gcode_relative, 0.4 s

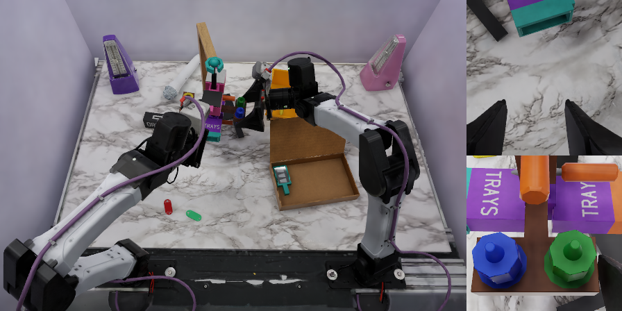R 414 28 168, 7 97 -23, 100 -9 -5, 84. L 278 150 197, 76 -31 -57, -39 -92 -3, 36. Camera -175 60 936, 50 -1 -87, 0 -100 1

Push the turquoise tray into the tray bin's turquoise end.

T1 G91 G1 X-2.4 Y-2.9 Z-1.4 A-0.1 B0.3 C0.3 S83.8
T2 G91 G1 X-11.5 Y-52.4 Z-16.9 A-0.7 B0.0 C5.4 S37.2
